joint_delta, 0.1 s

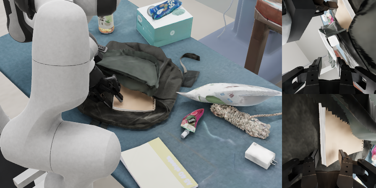R joints 35 22 14 -135 -62 133 12, 371 39 40, 40 -42 -82, 57 -59 57, 40. L joints 5 20 17 -148 -94 95 -125, 443 181 136, 44 -89 -16, 28 30 -91, 30. Camera -249 -767 999, 50 54 -68, 73 -68 0

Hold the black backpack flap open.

R501505496502495503504499 L500500500500500500500499
